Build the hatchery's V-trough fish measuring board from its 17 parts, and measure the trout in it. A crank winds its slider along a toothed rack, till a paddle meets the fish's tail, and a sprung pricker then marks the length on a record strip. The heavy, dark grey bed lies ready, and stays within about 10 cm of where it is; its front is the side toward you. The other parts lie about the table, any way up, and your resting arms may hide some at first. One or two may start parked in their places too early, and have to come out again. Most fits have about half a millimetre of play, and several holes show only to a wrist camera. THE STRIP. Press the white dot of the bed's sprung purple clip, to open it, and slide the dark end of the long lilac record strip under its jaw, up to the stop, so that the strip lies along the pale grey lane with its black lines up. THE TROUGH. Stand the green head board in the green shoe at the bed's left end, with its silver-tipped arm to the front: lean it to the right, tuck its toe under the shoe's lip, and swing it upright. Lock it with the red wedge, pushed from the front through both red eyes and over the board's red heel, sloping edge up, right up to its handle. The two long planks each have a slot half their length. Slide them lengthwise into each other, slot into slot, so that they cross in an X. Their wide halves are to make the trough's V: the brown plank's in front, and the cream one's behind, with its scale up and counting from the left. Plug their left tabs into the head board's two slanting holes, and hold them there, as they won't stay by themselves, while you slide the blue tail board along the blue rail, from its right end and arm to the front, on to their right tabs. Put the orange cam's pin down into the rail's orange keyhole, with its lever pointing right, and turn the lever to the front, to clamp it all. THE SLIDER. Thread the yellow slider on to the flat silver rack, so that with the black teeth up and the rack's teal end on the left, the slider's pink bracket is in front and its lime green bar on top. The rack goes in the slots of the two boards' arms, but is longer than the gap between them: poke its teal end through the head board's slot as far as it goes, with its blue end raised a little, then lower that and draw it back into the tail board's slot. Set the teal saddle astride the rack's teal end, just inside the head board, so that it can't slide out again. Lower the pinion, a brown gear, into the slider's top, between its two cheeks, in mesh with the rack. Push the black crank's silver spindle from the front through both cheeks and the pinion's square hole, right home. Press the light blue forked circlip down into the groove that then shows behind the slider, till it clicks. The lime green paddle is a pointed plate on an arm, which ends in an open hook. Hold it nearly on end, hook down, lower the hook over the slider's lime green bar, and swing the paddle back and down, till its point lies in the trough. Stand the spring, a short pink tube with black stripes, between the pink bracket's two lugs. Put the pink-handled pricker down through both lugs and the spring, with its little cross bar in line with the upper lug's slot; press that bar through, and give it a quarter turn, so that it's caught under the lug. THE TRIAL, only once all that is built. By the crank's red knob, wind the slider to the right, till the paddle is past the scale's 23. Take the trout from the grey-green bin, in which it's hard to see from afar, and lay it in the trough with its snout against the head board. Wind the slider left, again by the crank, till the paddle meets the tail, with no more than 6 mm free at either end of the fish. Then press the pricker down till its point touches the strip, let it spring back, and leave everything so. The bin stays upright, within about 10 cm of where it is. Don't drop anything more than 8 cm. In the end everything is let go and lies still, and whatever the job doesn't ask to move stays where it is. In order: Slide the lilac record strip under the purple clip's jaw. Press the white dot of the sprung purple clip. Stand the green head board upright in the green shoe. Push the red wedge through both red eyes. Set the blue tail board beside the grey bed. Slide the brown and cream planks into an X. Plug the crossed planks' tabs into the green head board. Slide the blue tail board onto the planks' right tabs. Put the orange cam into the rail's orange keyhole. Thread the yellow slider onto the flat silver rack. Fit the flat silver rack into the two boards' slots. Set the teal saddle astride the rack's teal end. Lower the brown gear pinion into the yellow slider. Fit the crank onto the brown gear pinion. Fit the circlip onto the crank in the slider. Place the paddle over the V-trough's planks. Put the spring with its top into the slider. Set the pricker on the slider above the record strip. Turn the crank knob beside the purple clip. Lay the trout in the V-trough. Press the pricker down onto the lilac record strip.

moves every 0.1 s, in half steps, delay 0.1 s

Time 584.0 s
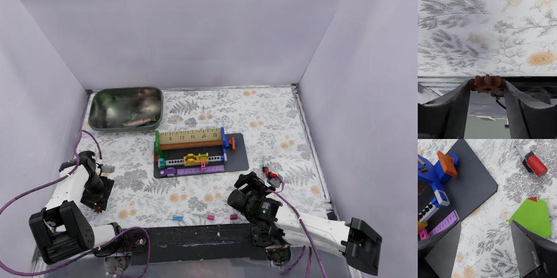C561 R543720326519544588579547459069 L396728300491599490599508494044

L531486608549476514490
L533484610553478512490
L524486589544482510490
L526482591544484508490
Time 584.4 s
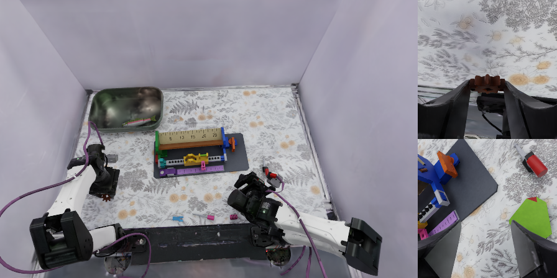C561 R543720326519544588579547459069 L403726311486599508599514503044

L530478595546486508490
L528478589542488508490
L532472594546488508490
L534466596548488506490
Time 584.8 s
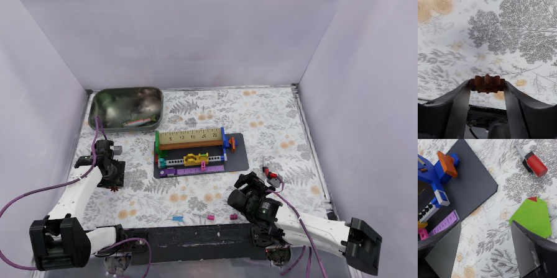C561 R543720326519544588579547459069 L409724320484596522599514509044

L532466592546490506490
L538462596548490506490
L542456596550490506490
L544456594550490506490
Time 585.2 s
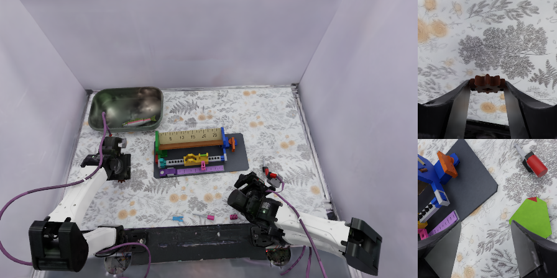C561 R543720326519544588579547459069 L415721329483592536598513512044

L550450594552492504490
L552446594552492502490
L554444593552492502490
L562440591554492500490
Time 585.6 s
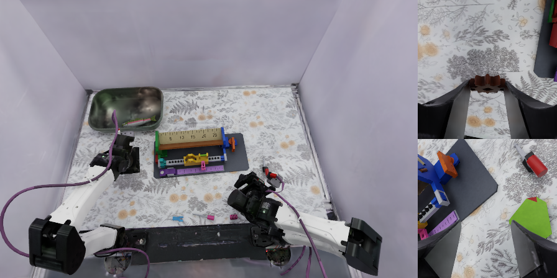C561 R543720326519544588579547459069 L424716337482584551598513513044

L566440587552492500490
L566442581550492500490
L570442579550492498490
L573444573550492496490
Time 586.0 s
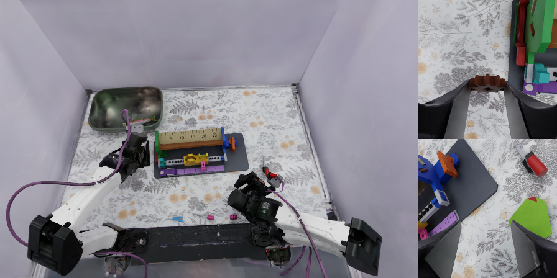C561 R543720326519544588579547459069 L434710344484574565599510513044

L573444569550492494490
L579440564550492492490
L583438562552490490490
L585438558550490490490
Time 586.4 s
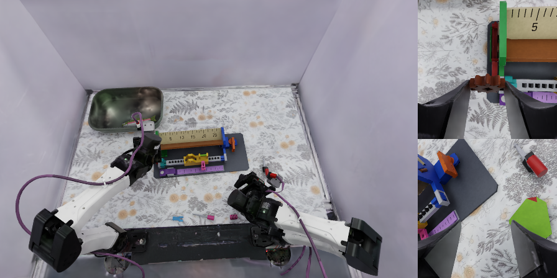C561 R543720326519544588579547459069 L446706349486563576599507512044

L588440550551490488490
L588442542551488486490
L588442536551488484490
L591448528549488480490
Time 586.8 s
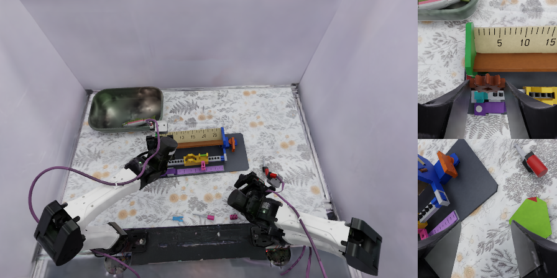C561 R543720326519544588579547459069 L459702351489551585599503511044

L593454524549488478490
L593458518549488476490
L586482508543490476490
L574502499537490476490
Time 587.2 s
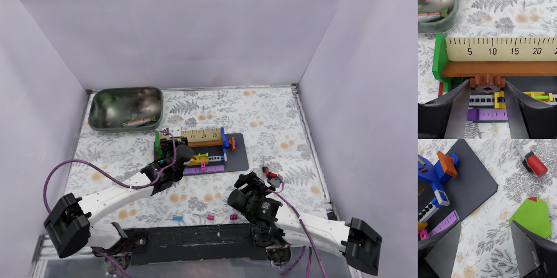C561 R543720326519544588579547459069 L474699351493537593600497509044

L558520495531490479490
L540528494525490483490
L522530497519490489490
L506526498514490491490
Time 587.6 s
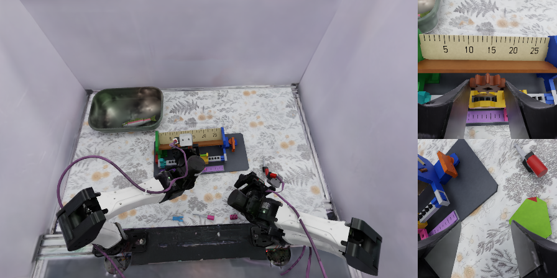C561 R543720326519544588579547459069 L484703349496528596599491507044

L496526500512490493490
L494526498510492494490
L496528498508494496490
L498524498508494498490
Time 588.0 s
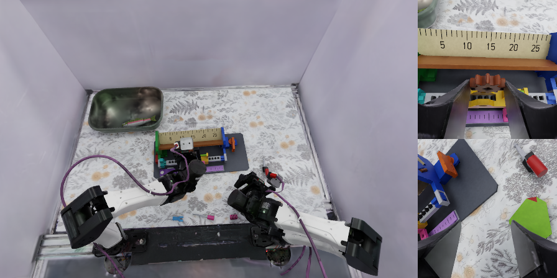C561 R543720326519544587579547459069 L484706349495526596599489508044

L498524498506494498490
L496524496506494498490
L494526494506494500490
L494520496506494498490
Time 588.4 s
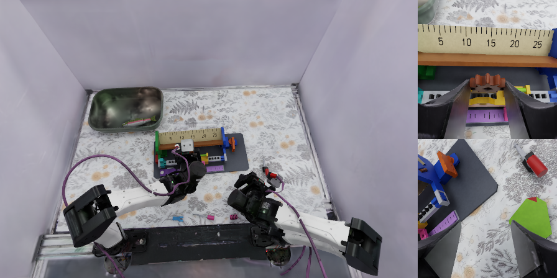C561 R543720326519544588579547459069 L484709348495527596599490508044

L494516498506494498490
L494510500508494496490
L494508500508494496490
L494508500508494496490
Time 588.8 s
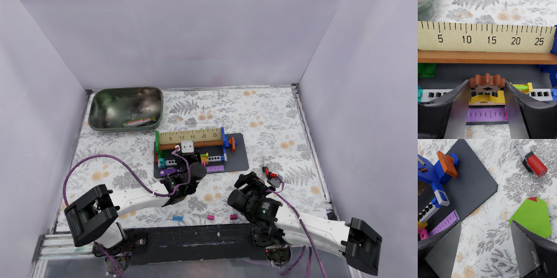C561 R543720326519544587579547459069 L484710348495527596599490508044

L496508500506494498490
L496506500506494498490
L500502500504496498490
L500496500504496496490
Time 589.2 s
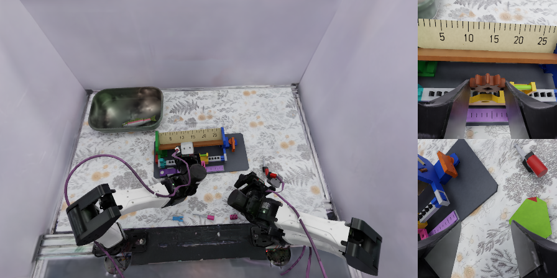C561 R543720326519544587579547459069 L484712348493525597599490509044

L500494502
hold
hold
hold
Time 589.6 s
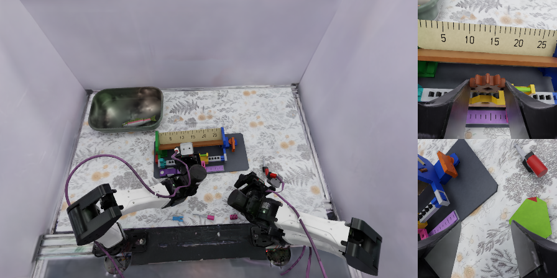C561 R543720326519544587579547459069 L483711348492523597599489511044

hold
L500504502
L500506504500500496490
L498510504
L498514504
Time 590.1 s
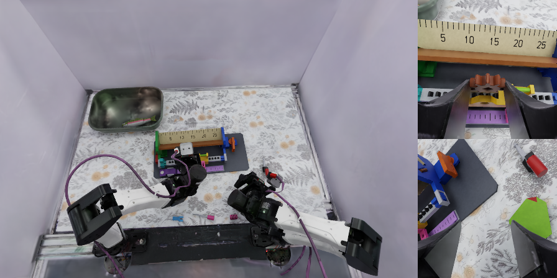C561 R543720326519544587579547459069 L484711348492523597599488511044

L498516502
L500514502
L500514502
L500514502
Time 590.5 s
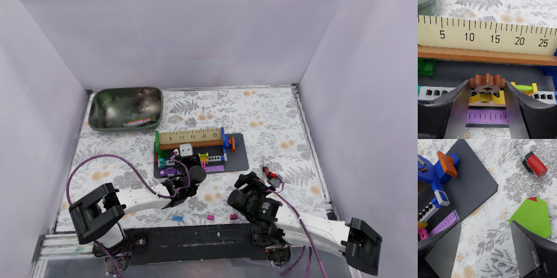C561 R543720326519544587579547459069 L483713348492523597599487511044

L500512502
L500508502
L500504502
hold
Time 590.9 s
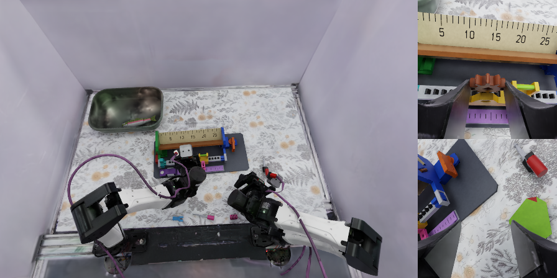C561 R543720326519544587579547459069 L483714348492523597599487511044

hold
L500504502
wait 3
L502506502
L504510502
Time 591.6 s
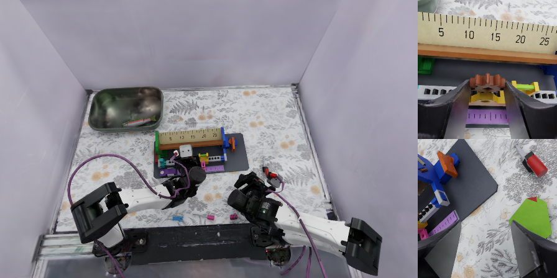C561 R543720326519544587579547459069 L483714348493523597599487511044

L502514502
L502518500498502502490
L502518500
L504518500
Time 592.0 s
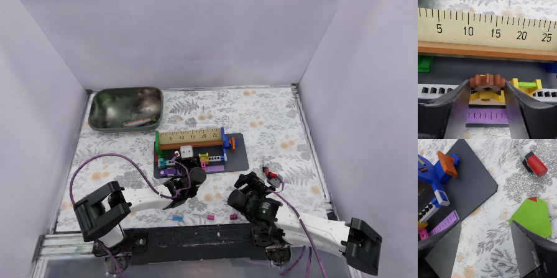C561 R543720326519544587579547459069 L484717348493523597599487510044

L504518500
L502518500
L502514500
L502512500
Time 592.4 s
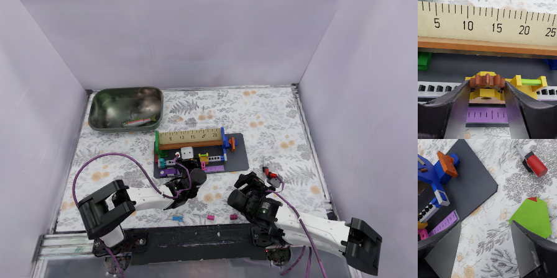C561 R543720326519544587579547459069 L484720348493524597599488510044

L502512498498502500490
L502514498
L502510498
L502508498
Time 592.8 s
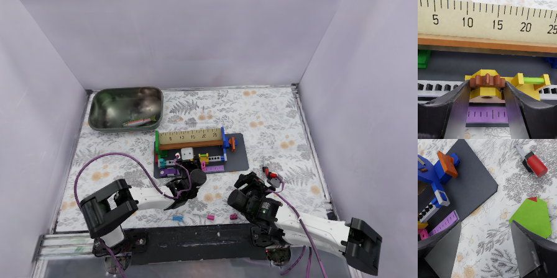C561 R543720326519544587579547459069 L484721348493524597599488510044

L502504498
L502504498
L502504498
L502504498
L500504498
L500504500
L500504498
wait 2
R506508498488496489481 L500502500500500502520
R512516499475490479481 L498502500500500502520
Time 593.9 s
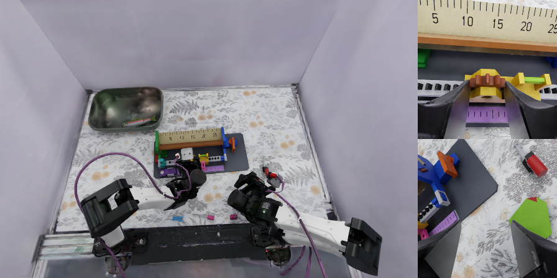C561 R543720326519545587579546459066 L484722348493524597599487510044

R516518501463488470486 L500502500500500502519
R516514505457484468500 L496504500500498504509
R512508505453480470500 L498504500500500504508
R514508503451476472500 L498504500500500504508
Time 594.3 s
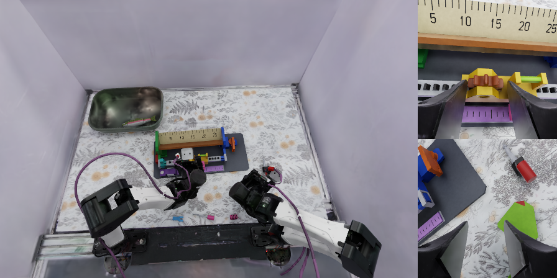C561 R546722328524554581583531455050 L484722348494524597599487509053

R514506503451470474500 L498504500500500504508
R514504503449466478500 L498504500500500504508
R512502505451460482500 L498504500500500504508
R512496507451456486500 L498504498500498502508
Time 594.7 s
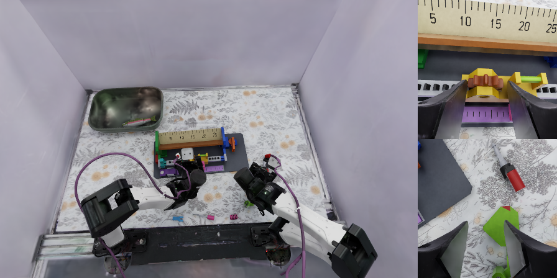C561 R551723330526567569589511456050 L484722348494524597599487509053

R512492511454450490500 L493502484498496504508
R511486515456446494500 L487502467496494506508
R513480529466440498500 L482500445487498511508
R514474539474436503500 L481496423479502515508
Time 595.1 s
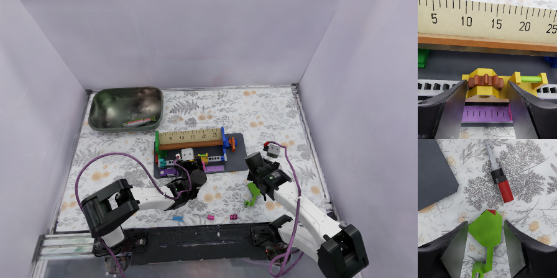C561 R556723332522580556595496469050 L484722347493523597599488510056

R519476557494440506500 L477478439470502507500
R521474571512444507500 L469460471468498493500
R511476573524454507500 L476440501475494481500
R505488572538464506500 L477434517475490471500
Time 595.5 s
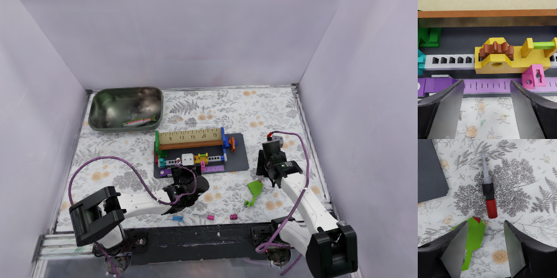C561 R563722338511585552599495487050 L480723338493537592600497509061

R501508564544472504500 L475446519473488471500
R500524544544480502500 L473462513471488473500
R498518538546486502500 L473464511473488475500
R488500542550488504500 L478466505475490473500
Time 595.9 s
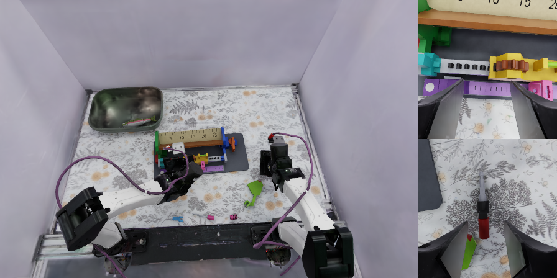C561 R565727341506578562600495497050 L475720341490552585598492517061

R486490543550490504500 L480464505475490473500
R487492531544492506500 L480460503475488471500
R487498521538492506500 L480458503475486469500
R487490519530492505500 L478458499475484467500
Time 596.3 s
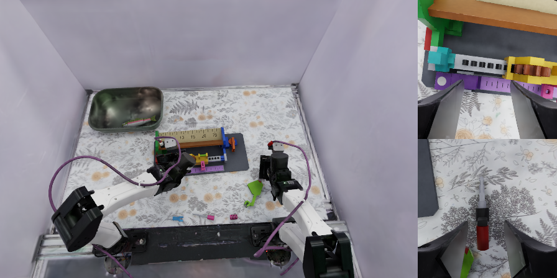C561 R565731342505569573600496498050 L469721341488566574597490524061

R487482521524492505500 L476456497473482467500
R485474527520492503500 L478454495474480465500
R487476523516494503500 L480452495474480465500
R487480517514494503500 L480452491474478463500
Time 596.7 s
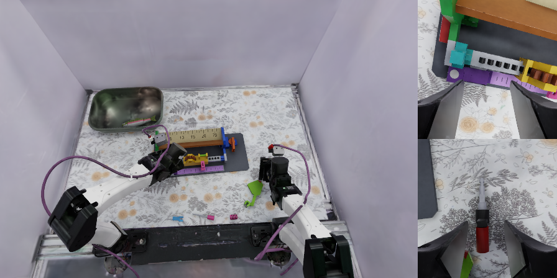C561 R565732342504564577600496498050 L463721341489579560592486535061

R487482515512494503500 L479452487472476463500
R489486514510494502500 L481448487472474461500
R492490510508494502500 L483444487474474459500
R494496504 L485442487474472459500
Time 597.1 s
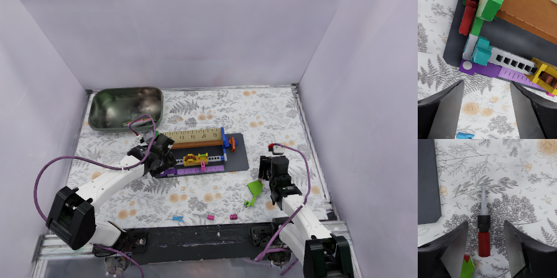C561 R565730344503561579600496499050 L457720339493590544585482550061

L487442487474472459500
L488438489474472459500
L490438492476470459500
L490440494476470459500
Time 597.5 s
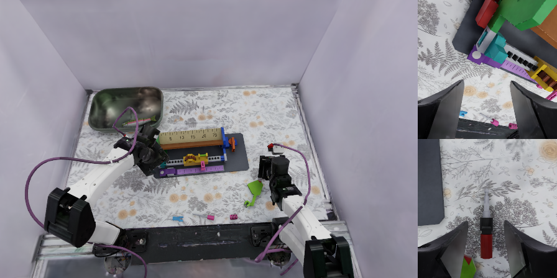C561 R564729345501559581600497501050 L452716338503596529573478565061

L490444496474470459500
L490444502474470457500
R502504498 L490440506476470457500
L487438513480470457500
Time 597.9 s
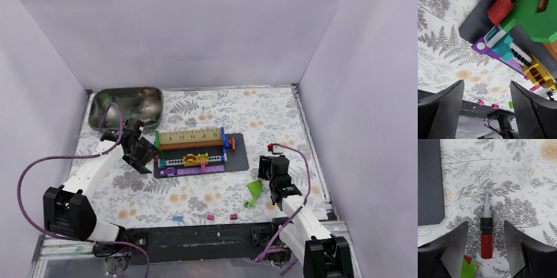C561 R564729345501559581600497501050 L447712338515598516558478579061

L485436519482470457500
L483446527488476463500
L485458531493482472500
L489466528497488480500
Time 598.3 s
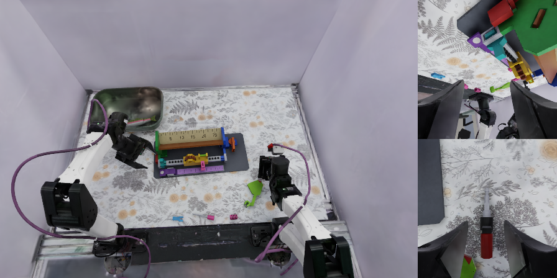C561 R564730344501559580600497501050 L442709342529595509542479588061

L493468526503492484500
L493466526505494488500
L491466524506496490500
L491466524508496490500
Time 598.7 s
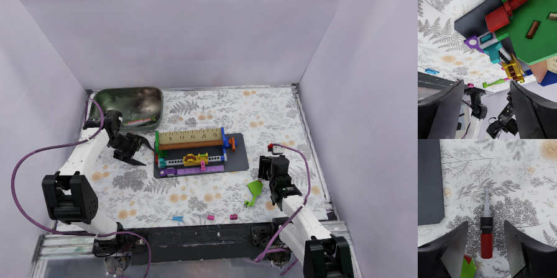C561 R564730344501559580600497501050 L440709345533594507536480591061

L491470522508498492500
L491470522508498492500
L493468522508498492500
L497468518508500492500
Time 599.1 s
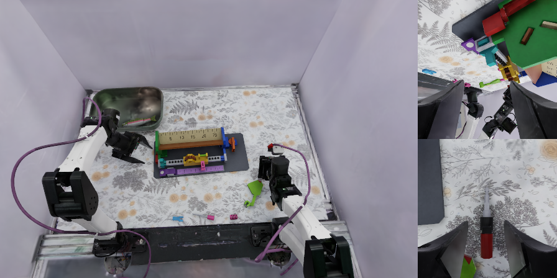C561 R564730344501560580600497501050 L438709347535594507533481592061

L499468512508500494500
L502466508508502494500
L502466508510502494500
L502466508510502494500
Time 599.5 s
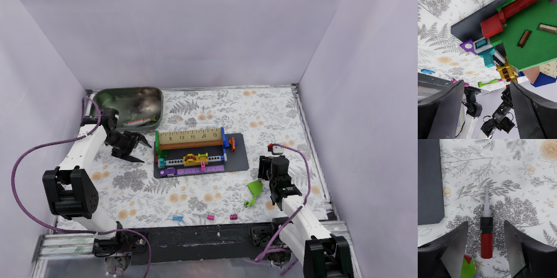C561 R564730344501560580600497501050 L437709348535593507533481592061

L502472508508500496500
L502478504506500498500
L502484500
L500490498
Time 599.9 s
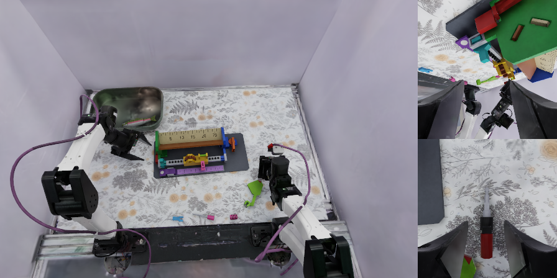C561 R564730344501560580600497501050 L438707349537592509533478592061

L500492498
L500492498
L500496500
hold
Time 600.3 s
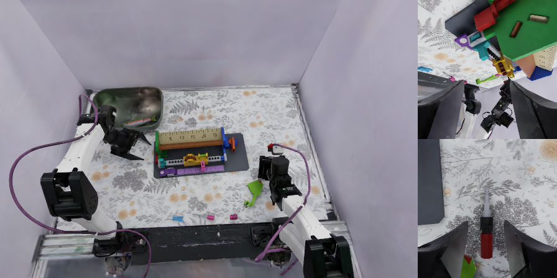C561 R564730344501560580600497501050 L438705349537592510533476592061

hold
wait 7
R500504506502502502490
R500508510506502504490
R502518510504502506493
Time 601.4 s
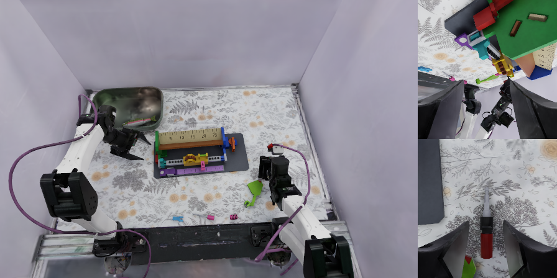C561 R564730344501560580600497501044 L438705349537592511533476591061

R502516510506502506500
R502512510506504504500
R499500512508502504500
R499496512508502504500
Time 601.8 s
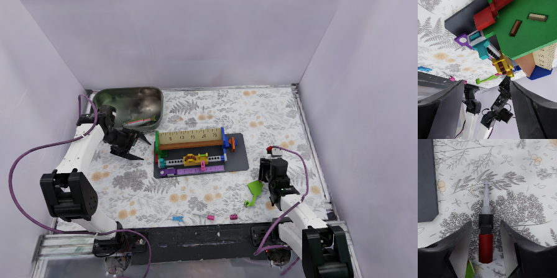C561 R564736344501562579600498501040 L438705349537592511533476591061

R500498510506502504500
R500506506
R502510504
R502506504502504502500
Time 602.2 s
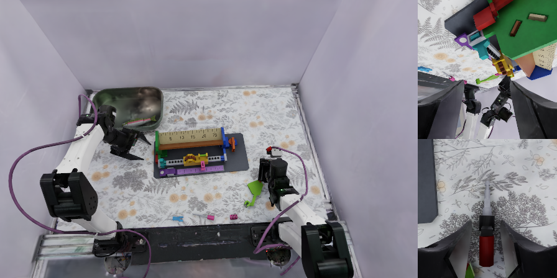C561 R564737344500562579600498501040 L438705349537592511533476591061

R502498506
R502492508506504502500
R502492508504504502500
R500492508504502502500
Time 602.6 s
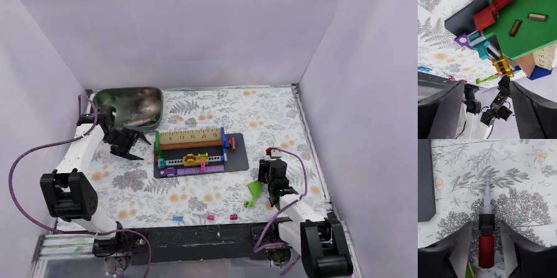C561 R564738343500562579600498501040 L438705349537592511533476591061

R500492508
R500492508
R500494506
R500494506
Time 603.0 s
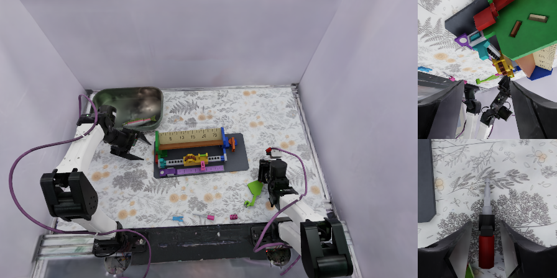C561 R564738344500561579600498501040 L438705349537592510533476592061

R500494504
R500496504
hold
R500498502
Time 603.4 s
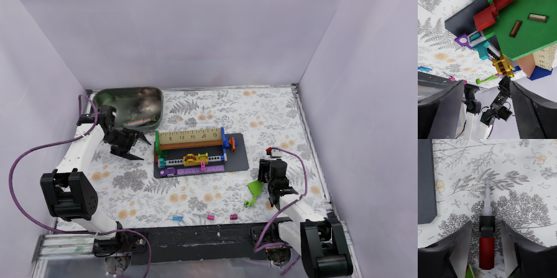C561 R564738344500561579600499501040 L438705349537592510533476592061

R502496502
R502496502
R502496502
R500496502
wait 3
R500498502502500500460
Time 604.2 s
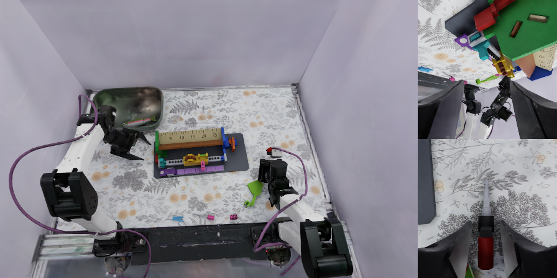C561 R564738344500561579600499500040 L438705349537592510533477592061

R500498502502500500460
R500498502502500500474
R500498502502500500481
R500498502502500500481
